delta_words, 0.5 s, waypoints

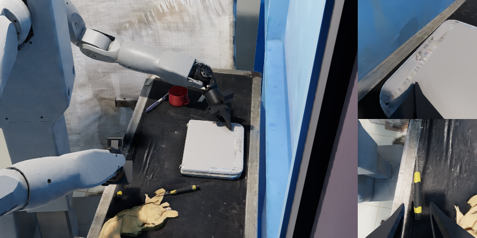R -186 1070 1078, -1 83 56, 100 1 1, 36. L 177 1094 1356, 44 55 -72, -86 2 -51, 0. Camera 1139, 0 62 79, 100 0 0

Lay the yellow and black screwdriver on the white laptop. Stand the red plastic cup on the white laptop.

R tipaway 0 close 1 L left 41 up 29 away 39 tipaway 1 cw 1 tipleft 2 open 50
